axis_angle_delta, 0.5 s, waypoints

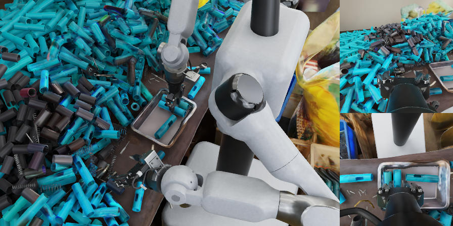R 277 -71 23, 0 0 -100, 10 100 0, 34. L 296 316 156, 78 -23 -58, -28 -96 2, 88. Camera -105 830 1217, 26 -57 -78, -91 -41 0

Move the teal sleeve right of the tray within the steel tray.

right position: 0.2 0.1 1.9; rotation: 0.12 -0.30 -0.95 0.3; gripper: 3.2
